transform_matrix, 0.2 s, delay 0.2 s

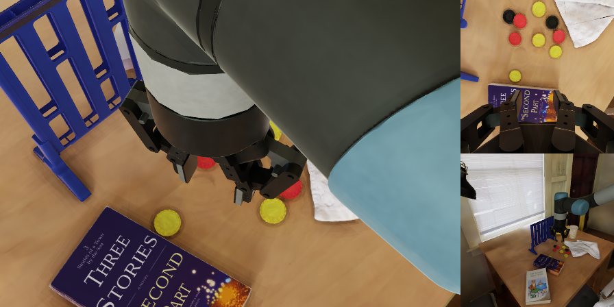R 544 126 177, 1 0 -100, -89 -45 -1, 42. Camera 414 219 536, 35 -29 -89, -63 -77 1
matrix: 0.455 -0.891 0.006 0.544 -0.891 -0.455 0.001 0.126 0.002 -0.005 -1.000 0.177; gripper: 0.042

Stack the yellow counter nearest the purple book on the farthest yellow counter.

matrix: 0.345 -0.939 -0.002 0.593 -0.939 -0.345 0.005 0.158 -0.006 0.000 -1.000 0.103
